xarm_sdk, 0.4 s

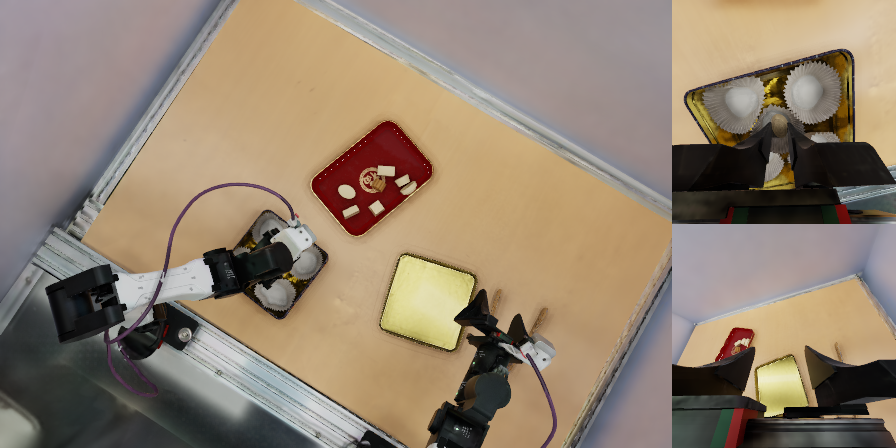R 361 -277 235, 98 6 -20, -2 -94 -34, 81. L 229 139 32, 49 -17 -85, -32 -95 0, 26. Camera 183 -42 1485, 12 8 -99, 52 -85 0
right.set_servo_cartesian([361.4, -276.9, 235.1, -120.6, -66.9, -58.2])
right.set_gripper_position(850)
left.set_servo_cartesian([229.0, 139.0, 31.7, 179.9, -31.3, -18.7])
left.set_gripper_position(267)

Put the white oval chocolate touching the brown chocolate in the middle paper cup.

left.set_servo_cartesian([228.0, 140.7, 30.2, 179.8, -30.6, -18.4])
left.set_gripper_position(388)
